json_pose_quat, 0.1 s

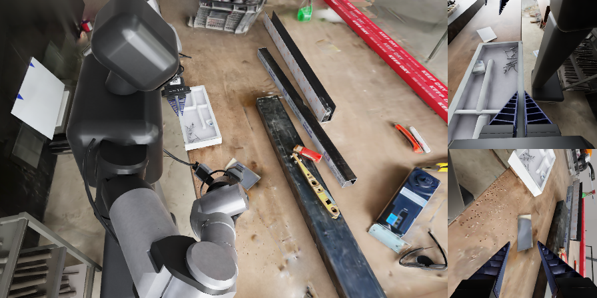R 266 -71 84, 19 71 -68, 63 44 64, 60. L 121 296 51, 5 -80 -60, -100 -6 0, 14. Camera 151 -557 871, 11 61 -79, 98 -18 0
{"right": {"position": [0.266, -0.071, 0.084], "rotation": [0.051, -0.346, -0.848, -0.397], "gripper": 0.060}, "left": {"position": [0.121, 0.296, 0.051], "rotation": [0.308, 0.651, -0.611, 0.328], "gripper": 0.014}}

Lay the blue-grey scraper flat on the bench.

{"right": {"position": [0.266, -0.071, 0.085]}, "left": {"position": [0.130, 0.301, 0.049], "rotation": [0.304, 0.651, -0.614, 0.326], "gripper": 0.000}}
